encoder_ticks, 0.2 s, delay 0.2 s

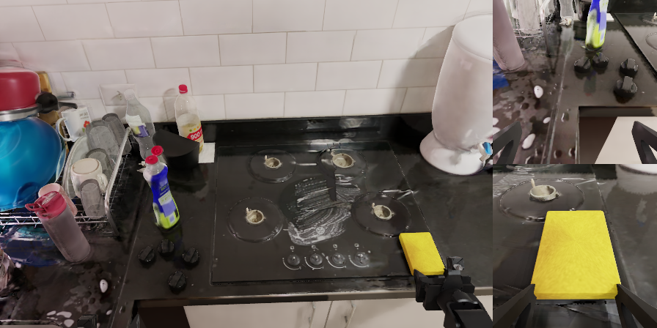R joints 4 44 12 -90 -44 -10 12, 444 -410 18, 91 -1 -42, 0 -100 1, 69. L joints -26 -14 16 120 21 -6 -27, 316 321 88, 94 1 -34, 1 -100 0, 99. Camera -18 25 854, 72 1 -69, -1 -100 -3
2097,2546,2189,1025,1548,1936,2184,69,1751,1883,2228,3409,2282,1980,1745,99

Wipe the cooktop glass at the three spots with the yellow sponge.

2090,2542,2195,1019,1548,1935,2195,63,1751,1883,2228,3409,2282,1980,1745,99
